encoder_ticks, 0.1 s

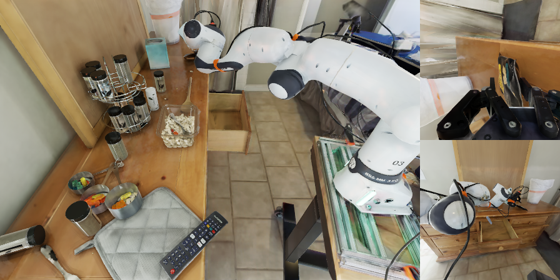R joints -28 82 -27 -24 -27 140 -22, 733 -619 84, 18 -82 -54, -16 52 -84, 46. Camera 387 509 507, 17 -71 -69, -97 -24 0
1730,2976,1738,1775,1746,3643,1796,46

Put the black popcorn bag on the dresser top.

1677,3063,1924,1923,1555,3592,1820,76
